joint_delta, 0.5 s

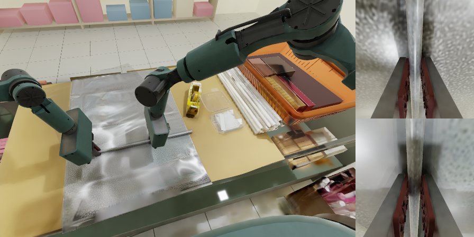R joints 18 106 127 61 139 -42 -39, 539 -43 17, 0 16 -99, -100 -2 0, 9. L joints -21 74 23 -79 71 -63 31, 535 148 18, 0 -18 -98, 100 2 -1, 9. Base. Head -16 52. Camera 206 -17 558, 59 -21 -78, -27 -96 6

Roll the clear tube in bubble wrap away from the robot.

R467499519432490460470491 L509516500565478487551491 B500500500 E500500
